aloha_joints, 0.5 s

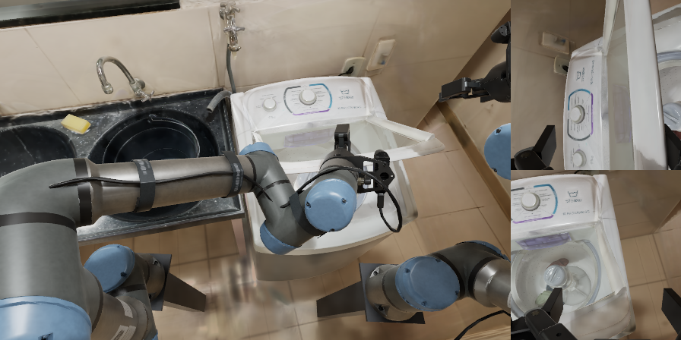R joints -71 -53 -111 -78 82 14, 367 -426 435, 49 2 -87, 3 -100 -1, 88. L joints -154 -98 -111 -15 122 40, 287 -187 329, 75 -32 -58, -64 -14 -75, 88. Camera -109 15 925, 48 3 -87, 5 -100 -1
[-2.689, -1.702, -1.931, -0.261, 2.129, 0.703, 1.00, -1.243, -0.920, -1.944, -1.355, 1.438, 0.253, 1.00]

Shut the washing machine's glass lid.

[-2.748, -1.749, -1.976, -0.163, 2.202, 0.698, 1.00, -1.243, -0.920, -1.944, -1.355, 1.438, 0.253, 1.00]
